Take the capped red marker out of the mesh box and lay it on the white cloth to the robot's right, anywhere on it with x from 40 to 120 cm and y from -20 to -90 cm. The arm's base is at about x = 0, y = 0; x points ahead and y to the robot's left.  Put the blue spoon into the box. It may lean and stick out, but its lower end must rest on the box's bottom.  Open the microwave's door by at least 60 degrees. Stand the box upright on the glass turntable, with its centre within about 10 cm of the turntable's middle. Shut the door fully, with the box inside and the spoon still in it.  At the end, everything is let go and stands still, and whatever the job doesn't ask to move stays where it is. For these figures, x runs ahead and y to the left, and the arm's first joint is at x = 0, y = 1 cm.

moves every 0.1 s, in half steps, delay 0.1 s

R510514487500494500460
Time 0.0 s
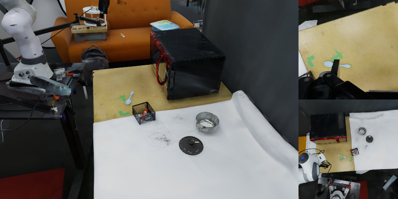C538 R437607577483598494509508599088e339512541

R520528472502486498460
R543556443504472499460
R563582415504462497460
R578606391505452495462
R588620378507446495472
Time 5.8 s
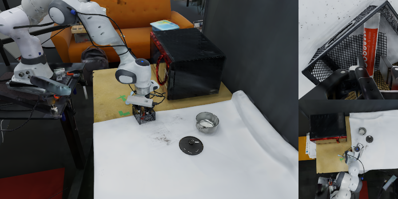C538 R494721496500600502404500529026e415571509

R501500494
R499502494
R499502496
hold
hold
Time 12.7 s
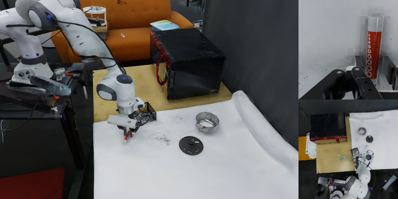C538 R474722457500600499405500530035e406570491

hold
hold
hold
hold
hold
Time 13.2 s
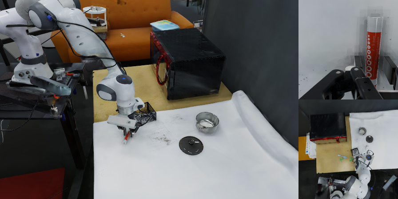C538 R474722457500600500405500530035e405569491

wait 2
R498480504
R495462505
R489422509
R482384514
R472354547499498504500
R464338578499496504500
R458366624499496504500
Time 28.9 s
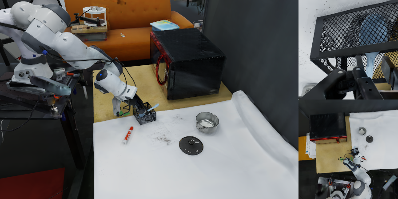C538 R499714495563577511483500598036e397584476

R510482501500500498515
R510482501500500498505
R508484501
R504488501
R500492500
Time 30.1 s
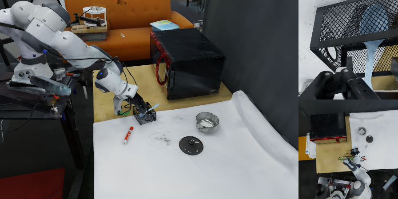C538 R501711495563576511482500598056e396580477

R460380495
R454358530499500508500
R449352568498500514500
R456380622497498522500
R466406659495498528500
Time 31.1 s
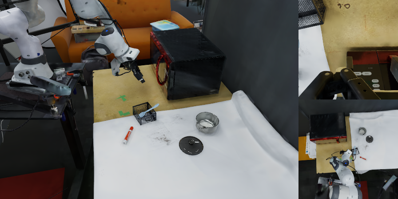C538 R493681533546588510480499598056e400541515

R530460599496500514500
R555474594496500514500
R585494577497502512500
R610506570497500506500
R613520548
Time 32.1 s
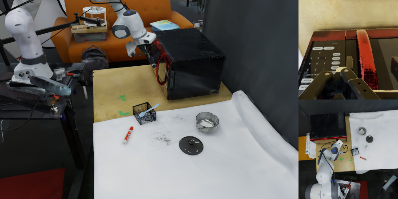C538 R510674558537593508482498598056e402540550

R531524510
R523522509
R519520506
R517518506
R512514503
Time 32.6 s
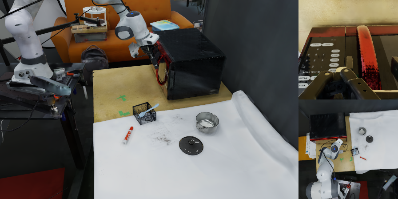C538 R514676559537593508481499598056e404544551

R508508501
R504502501
hold
R498496500
R496496499
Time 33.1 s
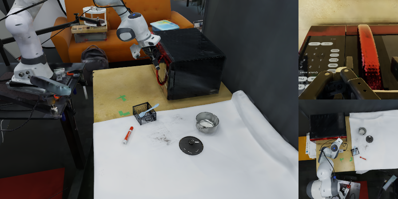C538 R516678559537593507480500598056e406546551

R494496499
R494498499
R494498499
R494498499
R494498499
R494498499
R502496500500500502460
R508496501500500502460
R510496499500500500460
R510494501500500500460
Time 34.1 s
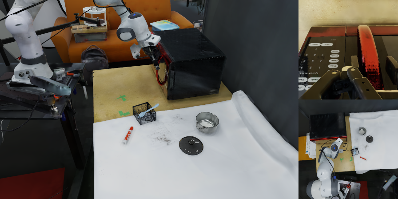C538 R516678559536593507480500598038e406546552

R500496502500504500467
R488496502500506500475
R466496502500514500475
R445496501500520500475
R421496504500528498490
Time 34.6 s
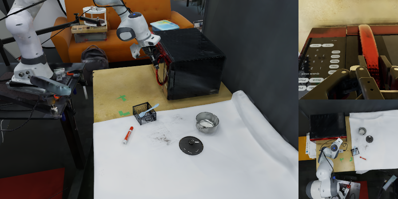C538 R514678559535593506484500599025e404545553

R403496506500534498490
R414496507501528496490
R408496513501530496490
R405496518501530496490
R399496521501534496490
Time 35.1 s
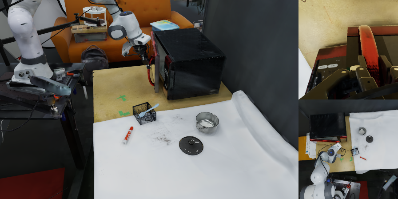C538 R501678559535594500500501600025e398540559

R394496529501536496490
R393496533501536494490
R395496537501536494490
R424496531501526494490
R427496535501524494490
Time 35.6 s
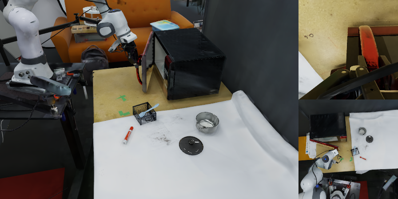C538 R481678564534594491523501597025e386536572

R427496539501526494490
R418494546501530494490
R437494538501522496490
R438494543499522496490
R440494545499524496490
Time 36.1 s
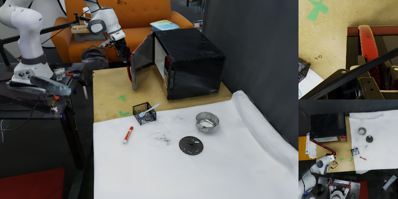C538 R469678569533593486538500593025e375535581

R435494552499528496490
R453494540499520496490
R456494545499522494490
R456494549497524494490
R449494556497528496490
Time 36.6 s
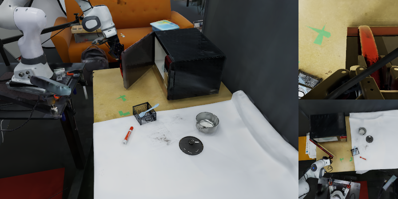C538 R456678578530594481553500585025e360536591

R464494544497520494490
R466494548497522494490
R465494550497522494490
R458494561497528496490
R472494547497522496490
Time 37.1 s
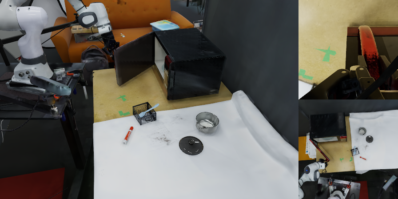C538 R444678589525594476567501574025e344540597

R473494551497522496490
R473494555497524496490
R467494566499528496490
R477494552497522496490
R479494558497524496490
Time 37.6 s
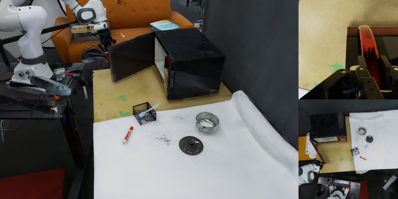C538 R437678600522593472577501563025e333545600

R478494564497526496490
R475494571496528498490
R482494560496524498490
R487494555496522498490
R492494547496518498490
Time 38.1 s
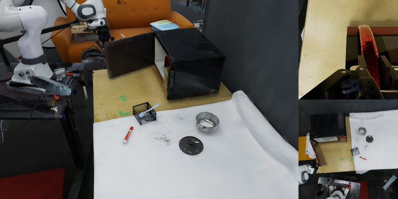C538 R431678612517593469587500549025e327549603

R494494544496516498490
R497494540496514498490
R498494534496512498490
R500494530498510498490
R500494528498510498490
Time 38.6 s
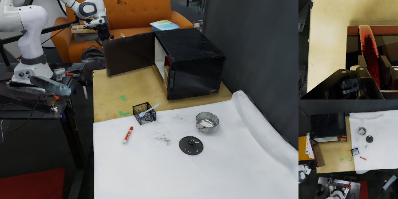C538 R429678618515593467591501542025e326552604

R501494526498508498490
R500494528498508498490
R500494528498508498490
R501494524498506498490
R504494519
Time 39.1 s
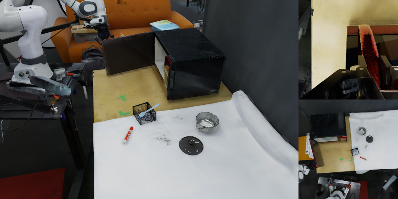C538 R428678621514593466593500538025e325553605

R504494515
R504494513
R505494511
R505494511
R505494511
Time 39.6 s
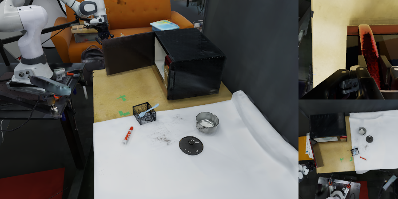C538 R428678622514593465593500537025e325554605

R505494509
R505494507
R507496505
R508496503
R508496503
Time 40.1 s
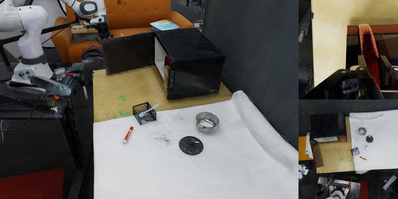C538 R427678623514593465593500536025e325555605

R508496503
R508496503
R508496503
R508496503
R508496503
R508496503
R508496503502498500517
R508496503502498500517
R508496503502498500517
R500502502502500500510
R492512499
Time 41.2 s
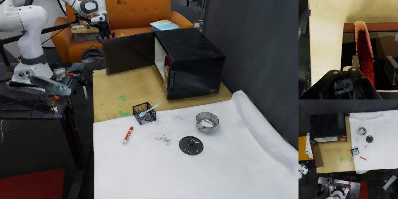C538 R429676624515592465593500537041e325554605

R490514499
R490514499
R490514499
R490514499
R490514499
R490514499
R492512499
R492486501
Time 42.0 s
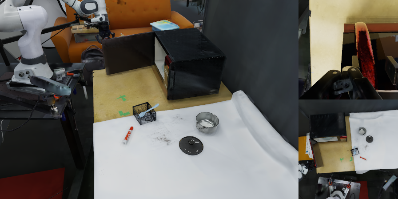C538 R429676624514592465593500538042e325554605

R494462503
R491416509
R486374514
R482332516
R500500500500500500500
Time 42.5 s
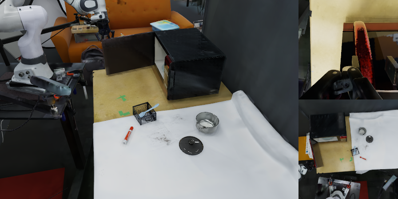C538 R429672625515593465592499538042e325553604

R500500500
R503524494
R504514486
R503502492
R502498496e487512504
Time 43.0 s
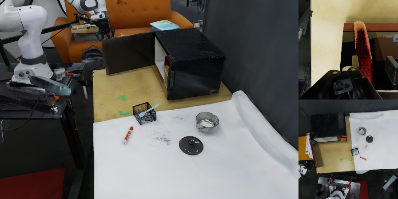C538 R429672625514593466592500538042e326551603

R502498496e485512504
R502498496
R495488493502500500500
R487478492506502501500
R483450492512502503500
R479428493519500508500
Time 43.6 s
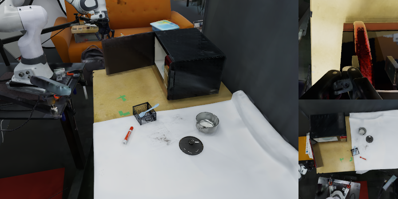C538 R429671625514593467593499537042e325550603

R472398496521500511500
R468376498521500513500
R468360480516498514500
R465356457508496515500e485396391
R477384408502492514500e489408398
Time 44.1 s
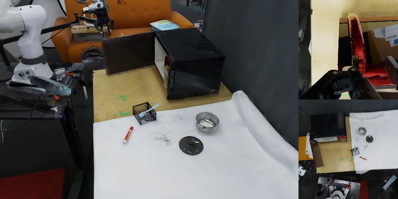C538 R430651624515596475593494536042e320541594

R492416370498488512500
R506450338495486509500
R517468321491486507500
R529480320490484503500
R538486323488482500500
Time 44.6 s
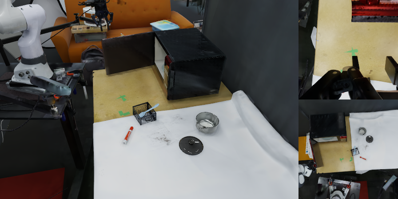C538 R434635598514595474591498541042e318530582

R546502328486484496500
R552514331485486494500e528494505
R559538334483490494500e556498521
R565556337481492494500
R572578348477494491500
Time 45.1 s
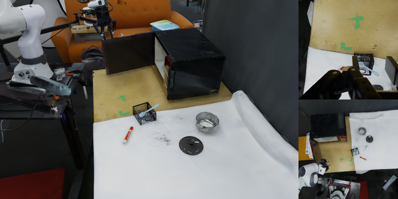C538 R444637565519592466589498546042e323529582

R572596360477496491500
R573612372477498491500
R574618376479500491500
R574620378479502491500
R578618377477504489500
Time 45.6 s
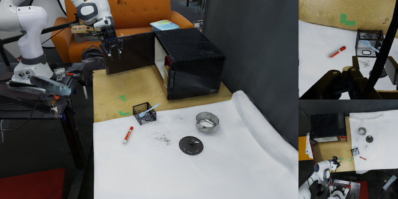C538 R456656538526585454588499547042e349534590

R584616376473504489500
R586620374471506488500
R585624372469506488500
R583626369469504488500
R577616383471504488500
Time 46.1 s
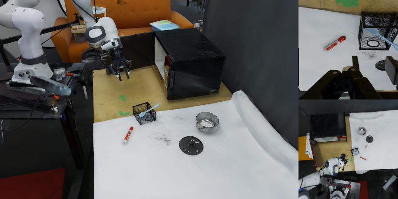C538 R469676515530577443590498544042e379553595

R570606396475504491500
R558582423481502492500
R549560446485500492500
R534536470491500495500
R522520487495500495500
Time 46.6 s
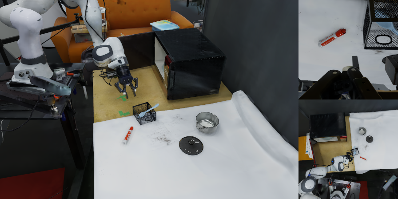C538 R478692498531568433590500543042e394577596

R515510496
R510506499
R506504499
R504504497
R502504496
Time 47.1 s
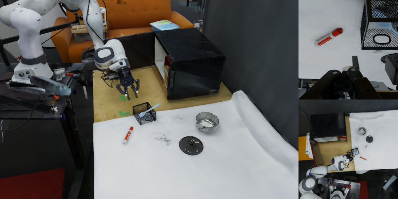C538 R480693498533566433590499543042e395582596

R502504496
R502504498
hold
hold
hold
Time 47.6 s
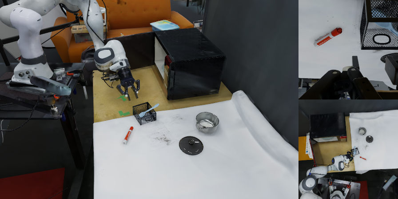C538 R480694497533566432590499543042e395583596

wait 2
R501516494500500502491
R503532490500500502491
R508550483500500500493
R511558479
R512550481
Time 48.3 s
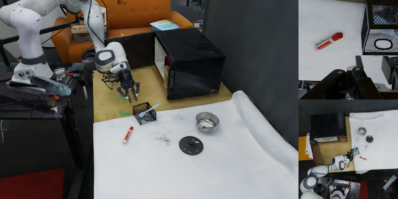C538 R480698496532567433591499542033e397585595

R514544484
R514538488
R513532490
R511522493
R511518493
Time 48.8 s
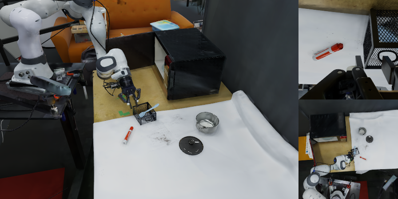C538 R481706494532566432591500542033e400593593

R509516495
R509516495
R507518495
R507518495
R507514495
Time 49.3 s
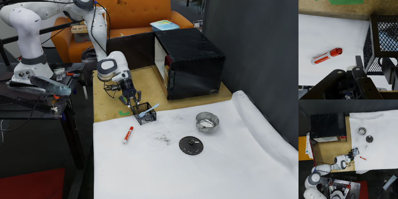C538 R482710492532566432591499542033e401596592

R506508497
R506502499
R504500501
R504498501
hold
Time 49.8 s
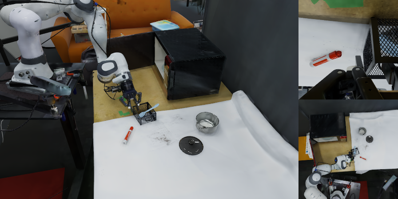C538 R483711492532566432591499542033e401597591

hold
hold
hold
R500500500500500502467
R500500500500502502467
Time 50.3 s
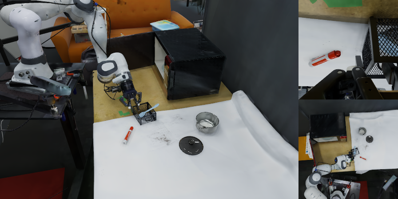C538 R483711492533566432590499543031e401598591

R500500500500502502470
R500500500500502502480
R498500500500502502490
hold
hold
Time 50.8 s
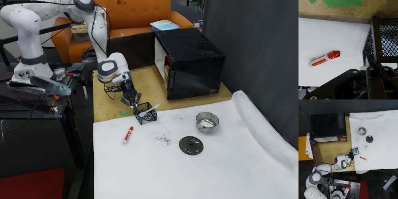C538 R483711492533566432590499543003e401598591

hold
hold
hold
hold
hold
R496478501
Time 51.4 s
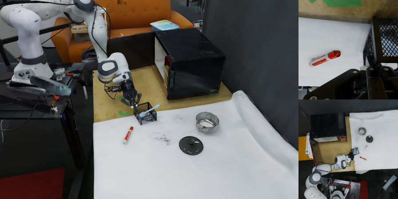C538 R483711492532566432591499542003e401597591

R494456501
R489412521500494500497
R483372540502488500497
R478372598504472502497
R473390650505456505497
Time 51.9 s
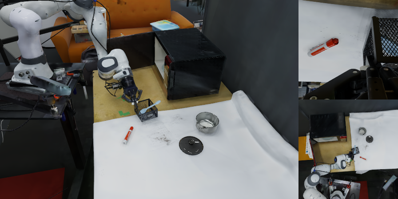C538 R485700494535565432589499545003e398590594

R472422688507444507497
R475442700507438507497
R491454696507436507497
R508462691507436507497
R536470682507438509497
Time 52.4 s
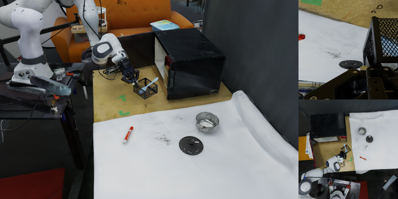C538 R486691530553568450568501573003e386576601

R556474676509440509497
R577478669509442509497
R594480665509444509497
R592484647509450507497
R587486628509456507497
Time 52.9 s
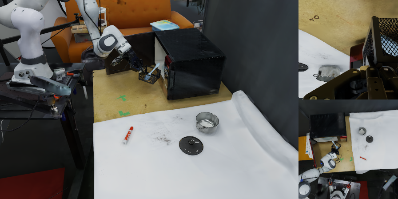C538 R497689559561573469543502590003e385569600

R565490595507466505497
R545492572505474505497
R524494547503482504497
R506498531503488504497
R497500522503490504497
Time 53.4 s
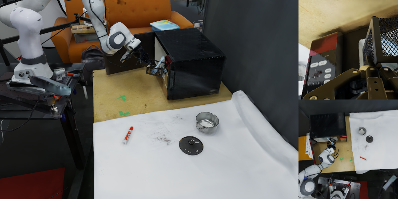C538 R509687573564575482528500596003e392567594

R492500517501492504497
R492498515502494502497
R492496515502494502497
R492496513502494502497
R493496509
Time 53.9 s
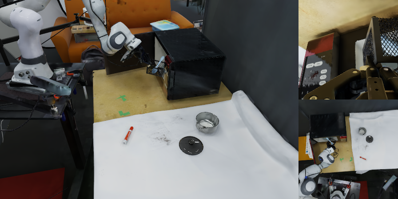C538 R508688574563575483526500597003e392566594

R494496501
R494498497
R494500497
R492502497
R494502499
